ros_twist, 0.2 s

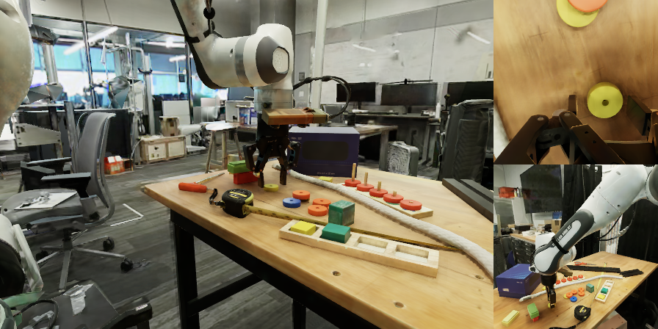R 576 217 18, 0 -1 -100, -94 34 0, 51. Camera 58 -288 220, 64 74 -21, 75 -66 -1

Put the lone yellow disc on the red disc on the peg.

twist: {linear: {x: -0.002, y: -0.001, z: -0.003}, angular: {x: 0.00, y: 0.00, z: 0.00}}
gripper: {position: 0.050}
